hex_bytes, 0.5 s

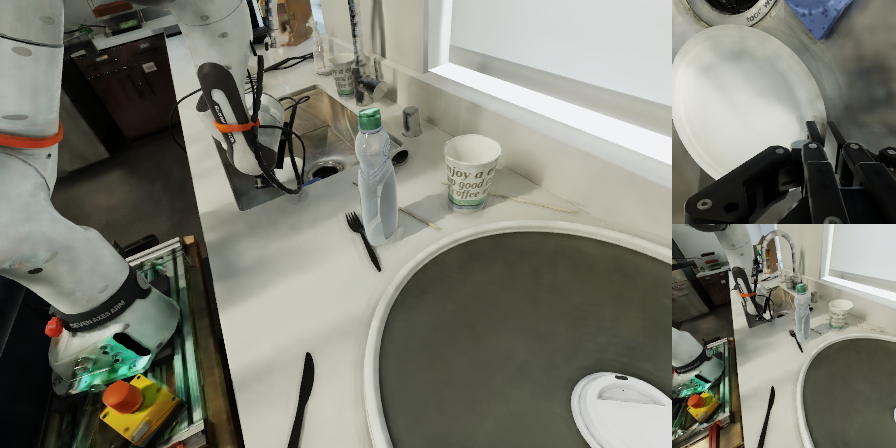R -283 541 804, 8 92 37, -13 38 -91, 10. Camera 415, -12 67 73, 98 18 0

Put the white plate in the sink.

7FB8468947F07FA7F3FFF
